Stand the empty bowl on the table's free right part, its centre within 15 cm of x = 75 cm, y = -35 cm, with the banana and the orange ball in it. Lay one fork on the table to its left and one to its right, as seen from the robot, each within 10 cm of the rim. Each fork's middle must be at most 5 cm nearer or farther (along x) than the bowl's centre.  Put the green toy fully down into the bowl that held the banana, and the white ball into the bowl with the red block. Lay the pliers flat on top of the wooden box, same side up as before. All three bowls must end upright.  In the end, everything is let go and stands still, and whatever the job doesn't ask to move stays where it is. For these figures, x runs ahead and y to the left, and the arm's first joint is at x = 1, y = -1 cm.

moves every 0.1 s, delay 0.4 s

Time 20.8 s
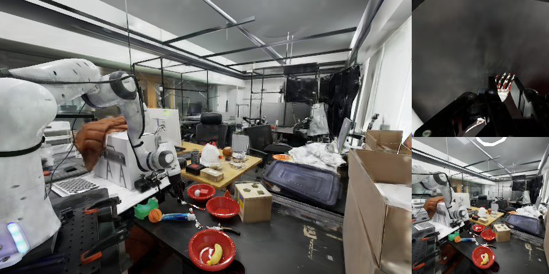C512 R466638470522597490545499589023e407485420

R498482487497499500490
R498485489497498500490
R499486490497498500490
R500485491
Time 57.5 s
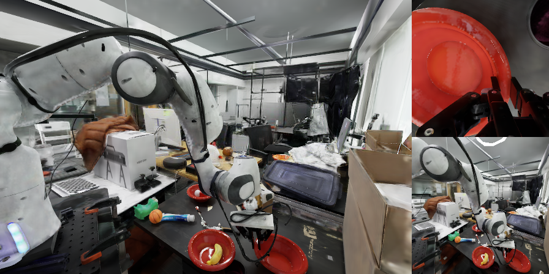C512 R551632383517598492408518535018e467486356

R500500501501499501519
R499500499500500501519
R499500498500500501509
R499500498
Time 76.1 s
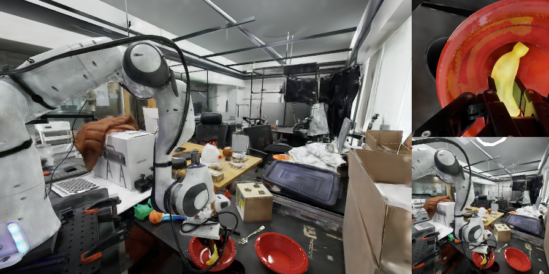C512 R513639382521597492410522538025e457479379

hold
hold
hold
hold
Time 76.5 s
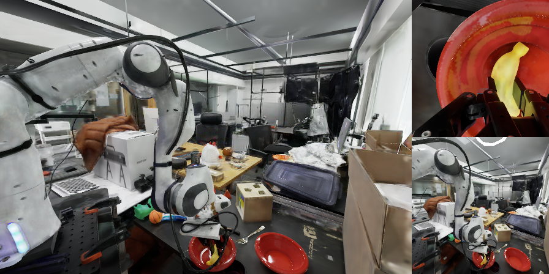C512 R513639382521597492410522538025e457479379

hold
hold
hold
hold
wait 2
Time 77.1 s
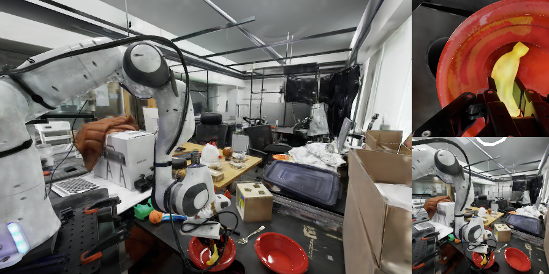C512 R513639382521597491410523537025e457479380

hold
R499486499
R500471499
R511450498
R525430498
R546425497
R561427496
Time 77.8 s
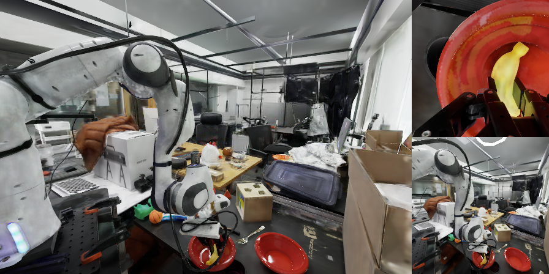C512 R512639382521597491410522537025e456477379

R574440493
R585453491502497500490
R591471492502497499490
R595486494
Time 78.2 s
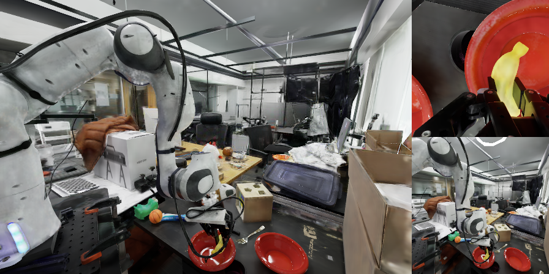C512 R521623382520597489411523539025e456468372

R594503497
R592516499
R583531500
R575540499
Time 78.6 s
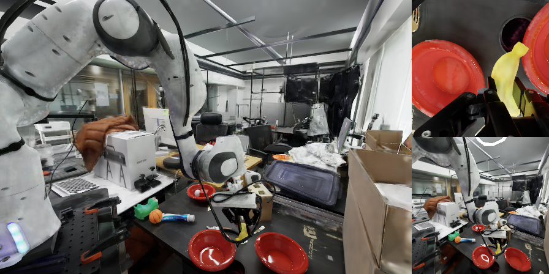C512 R543611378520598490410522538025e459466359

R559548498
R547551497502500498490
R536546497502500497490
R530538497502501497490
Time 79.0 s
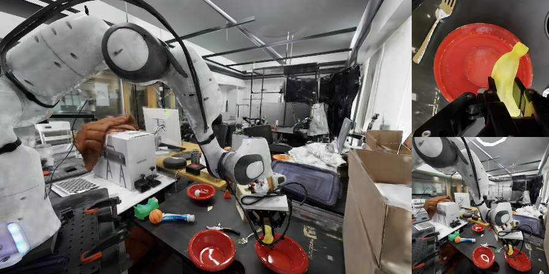C512 R563617378519598490409521537025e465480355

R526524496502501497490
R524513496501500497490
R523502497501500497490
R521495497501500497490
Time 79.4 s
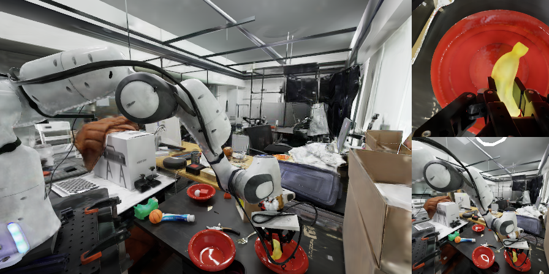C512 R568634378518598490409520537025e468499355

R518493497
R516492497
R515492497501500498514
R515492497501500498513
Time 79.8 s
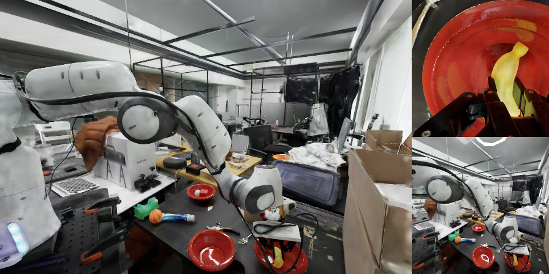C512 R570639378519598490410521537025e468507355

R512493496501500498513
R508496497501500499505
R504499497
R501500498
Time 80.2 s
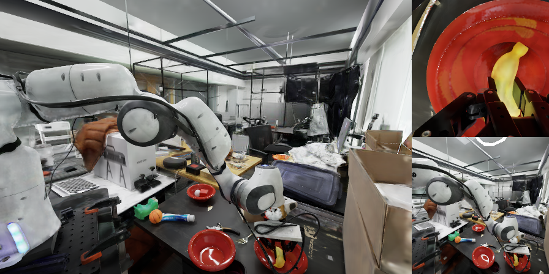C512 R572638378520598491410522537033e468508355

hold
hold
hold
hold
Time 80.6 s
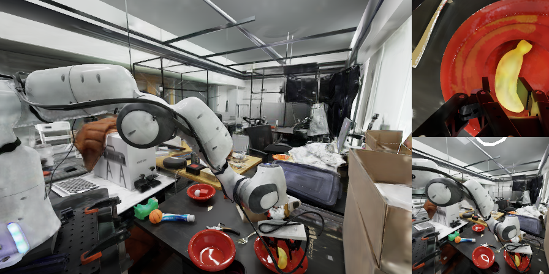C512 R575637377521597491410522537038e468509355

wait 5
R497485501
R494471502
R480452507501506501500
R467436512501512501500
R444438519502518502505
R424445523502522503505
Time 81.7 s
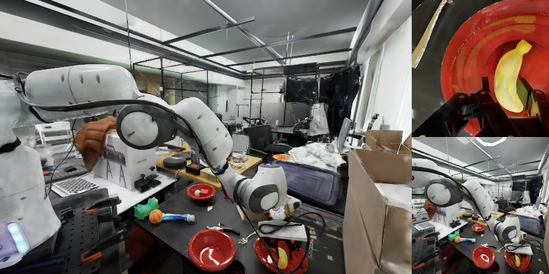C512 R575636378521597492410522537038e468505355

R408462523502524503508
R400475521502526503505
R398484519502527502509
R400488518502527502505
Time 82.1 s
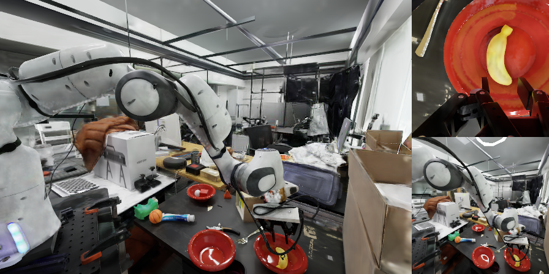C512 R568621385519598493415520548043e466489358

R403489518503527501508
R406489519503527501500
R408488520503527501509
R409488520503527501500
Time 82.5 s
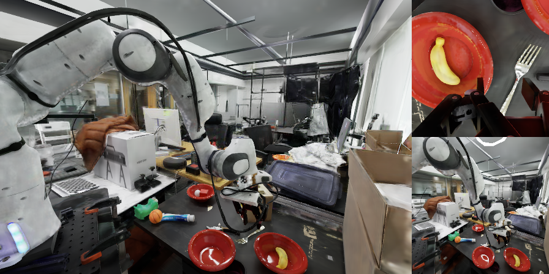C512 R541618395513599492427515567053e460472366

R408488522503528501508
R407489523503529500505
R406489524503529500508
R406489524503529500505
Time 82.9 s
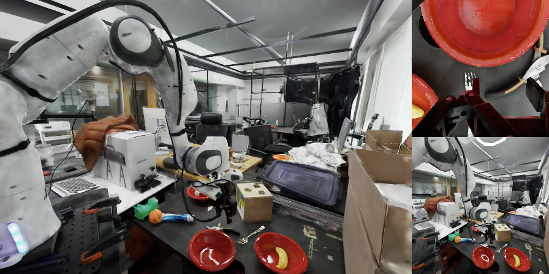C512 R515619405508599492445511582062e451463376

R407489524503529500508
R409489524503529500505
R411491524503529500508
R411492525504529500500
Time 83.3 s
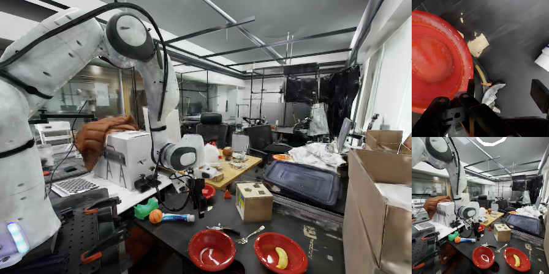C512 R487619415504600494467507594072e440457386

R419496523504527500507
R427499521504525500500
R450505512503520500505
R469511506502516499500
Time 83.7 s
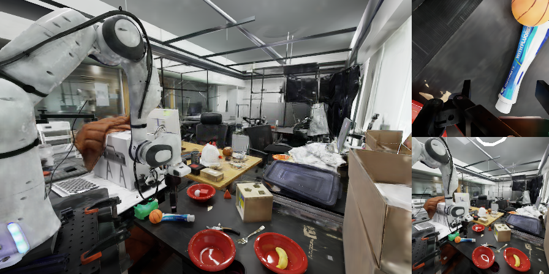C512 R460619425501600496493504600081e428454396

R493513497501511499500
R507514492501508499500
R511508494501506498500
R510502497501504499500
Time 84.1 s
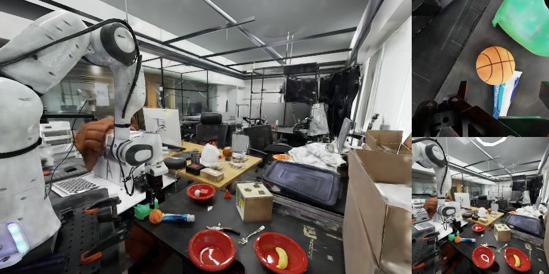C512 R440621432498600499511501599087e420454401

R507498499501503499500
R505497500501503499500
R504498499
R503498499
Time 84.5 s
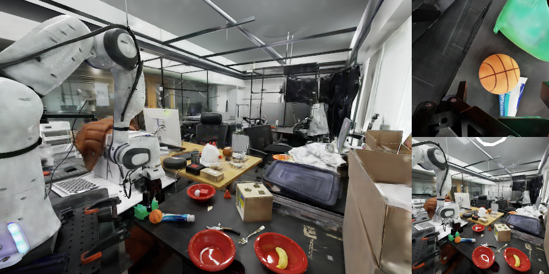C512 R441624430499600499515501599087e420456403

R503498498
R503498498
R503498498
R502498498
R501498498
R500498498
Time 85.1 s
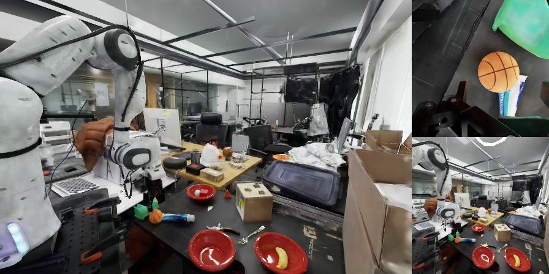C512 R441624431499600500515501599087e421456403

R499498498
R499498498
R499498499
hold
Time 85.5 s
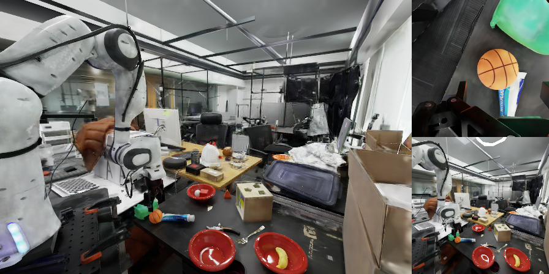C512 R442624431500600500518500598087e421456402

hold
hold
hold
hold
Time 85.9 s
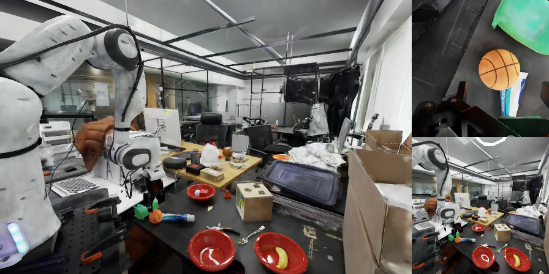C512 R442623430500600500518500598087e421456402

hold
hold
hold
R499515501
R498530502
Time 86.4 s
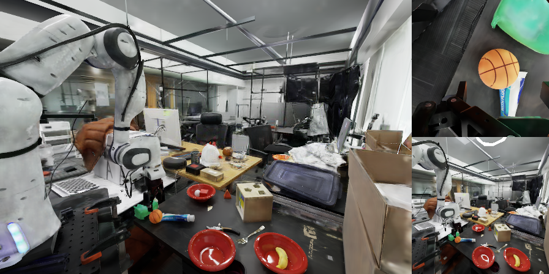C512 R442623430500600500518500598087e421457403

R498541502
R499549504
R499545506
R500538507
R501526508
R501518508
R501512508
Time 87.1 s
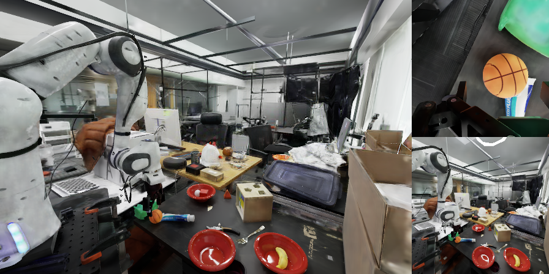C512 R441631429500600499517501599087e422462406

R500509507
R500509506
R499509505
R500508504501500500460
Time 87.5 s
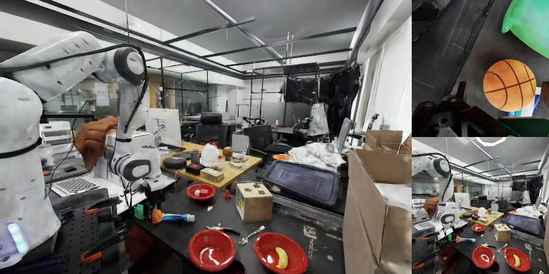C512 R441636429500600499517501599087e424468408

R500507502501500500460
R501504501500500500460
R501502501500500500460
R501499500500500500460
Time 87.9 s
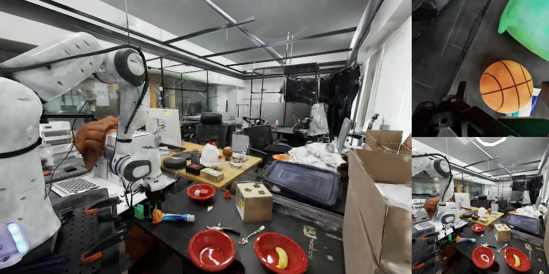C512 R441637430500600500517500599083e424469408

R500499500500500500460
R500499500500500500460
R500499500500500500460
hold
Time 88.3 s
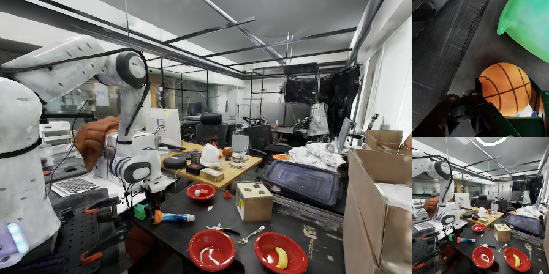C512 R441638431500600500517500599053e424470409

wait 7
R504484499
R507470497
R528460488
R546453475
R564457463498499500490
R573462457
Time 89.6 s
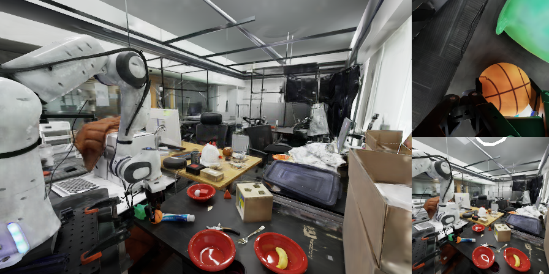C512 R442637432501600501517499598053e425468407

R575470455498498500490
R574476457498497500490
R574480460498497500490
R574482464498497500490
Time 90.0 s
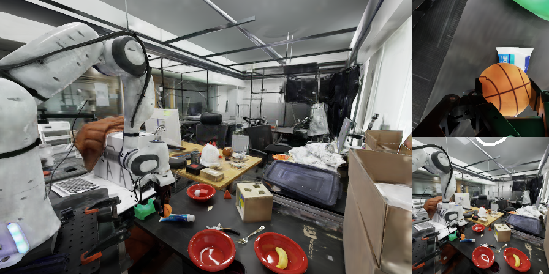C512 R460626426502600502519498598053e431461399

R575483466498497500490
R576483466498497500490
R577484466499497501490
R577484466499497501490
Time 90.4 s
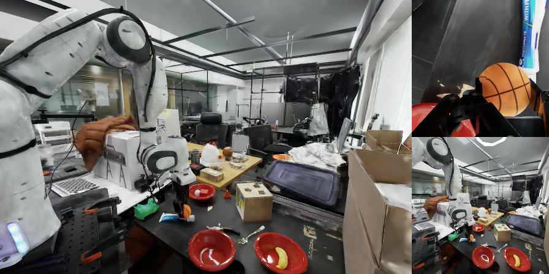C512 R484620414504600502520497598053e440456386

R577486467499497501490
R577489470499497500490
R577495472499497500490
R578501473499496500490
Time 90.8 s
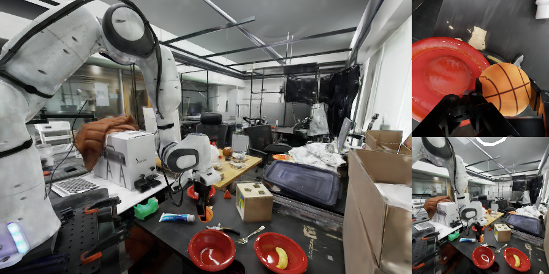C512 R508614403506600502520497598053e447456376

R579509474499496501490
R581515474500497501490
R578525476500497501490
R575534478500497500490
